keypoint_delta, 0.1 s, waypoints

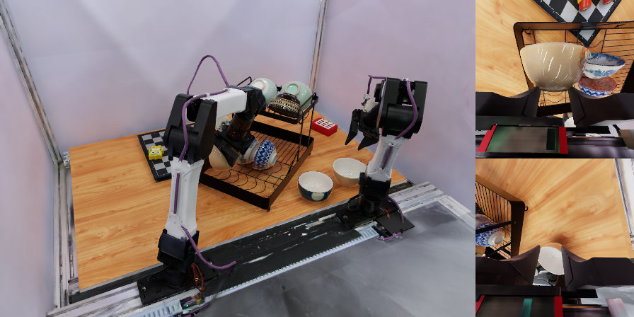R 414 665 1022, -31 86 40, 92 38 -10, 48. L -8 644 908, -30 88 36, 55 -14 82, 60. Camera 775, 0 58 81, 100 0 0

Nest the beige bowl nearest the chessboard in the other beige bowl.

R466475478492507477499511466 L502464441525463537507470594
